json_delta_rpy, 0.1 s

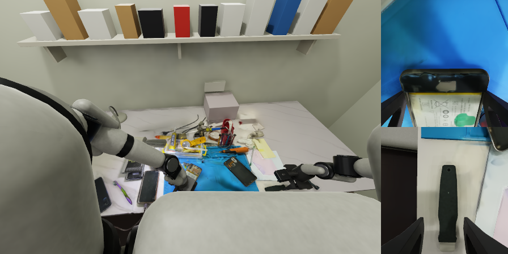R 300 -357 63, -5 27 -96, 99 13 -1, 37. L 308 92 16, 12 -7 -99, 50 87 0, 72. Base. Camera 63 59 683, 69 0 -72, 0 -100 0

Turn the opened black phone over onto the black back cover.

{"right": {"position": {"x": 0.0, "y": 0.7, "z": 0.9}, "grip": 0.42}, "left": {"grip": 0.70}}
